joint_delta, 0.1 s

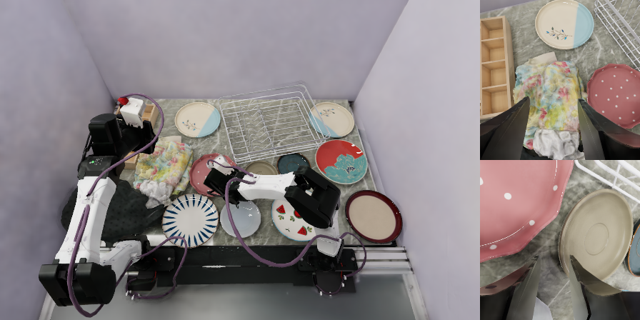R joints 60 113 69 -27 40 12, 274 -21 42, 70 -7 -71, 45 -73 51, 34. L joints 2 59 59 -27 16 8, 327 281 281, 87 -23 -43, -26 -97 0, 54. Camera -174 3 955, 52 -2 -85, -1 -100 2

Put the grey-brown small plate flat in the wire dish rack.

R500500498504513499499 L500500500500500500499
